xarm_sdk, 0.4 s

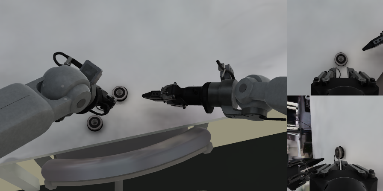R 507 -65 51, 35 82 -45, -13 -43 -89, 6. L 518 30 70, 27 -30 -91, -74 -67 0, 29. Camera 119 26 1093, 35 -8 -93, -22 -98 0
right.set_servo_cartesian([507.2, -64.5, 51.2, -116.6, -2.4, -22.2])
right.set_gripper_position(55)
left.set_servo_cartesian([517.8, 29.9, 70.1, 179.9, -24.1, -48.0])
left.set_gripper_position(272)

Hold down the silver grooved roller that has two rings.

right.set_servo_cartesian([509.9, -55.0, 44.1, -115.4, -0.7, -22.1])
right.set_gripper_position(51)
left.set_servo_cartesian([523.0, 26.4, 64.8, 179.7, -22.2, -49.5])
left.set_gripper_position(269)
